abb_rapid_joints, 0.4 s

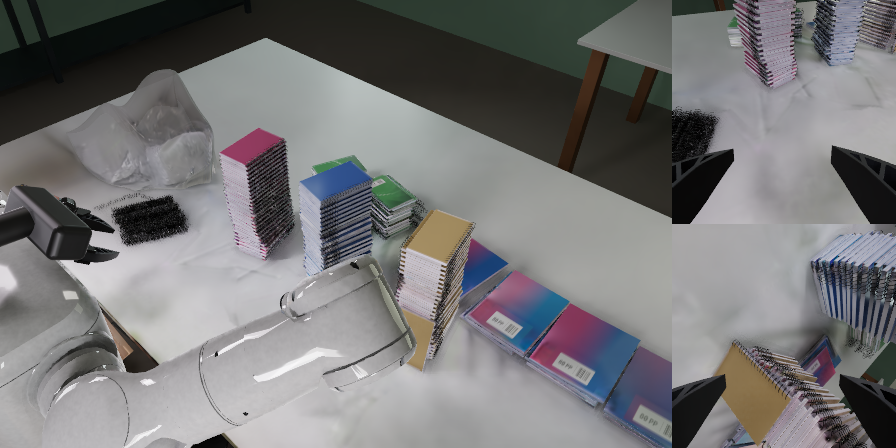R joints 36 -56 -66 -117 15 27 7, 489 -137 158, 63 20 -75, 48 66 58, 89. L joints 122 -79 -153 -121 2 29 -84, 258 408 154, 75 -33 -58, -40 -92 0, 90. Camera -70 -608 1038, 54 52 -66, 70 -72 -1
T_ROB_R: MoveAbsJ [36.1,-56.1,-65.7,-117.4,15.2,26.8,7.3], vmax, fine, tool0;
T_ROB_R: g_MoveTo 88.9;
T_ROB_L: MoveAbsJ [122.1,-79.0,-152.7,-121.1,1.7,29.0,-83.5], vmax, fine, tool0;
T_ROB_L: g_MoveTo 89.8;

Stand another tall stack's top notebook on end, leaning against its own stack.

T_ROB_R: MoveAbsJ [34.1,-50.5,-55.3,-121.1,30.3,35.0,6.1], vmax, fine, tool0;
T_ROB_R: g_MoveTo 89.8;
